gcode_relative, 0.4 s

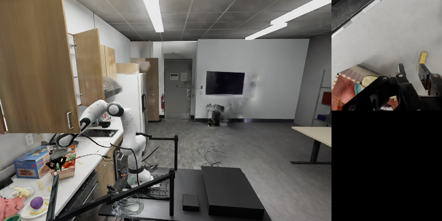R 545 181 154, 3 -1 -100, 49 87 0, 26. Camera -377 1211 887, 9 -97 -23, -100 -10 0

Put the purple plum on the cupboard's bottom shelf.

G91 G1 X4.1 Y8.2 Z-5.8 A0.6 B0.3 C-0.5 S26.6
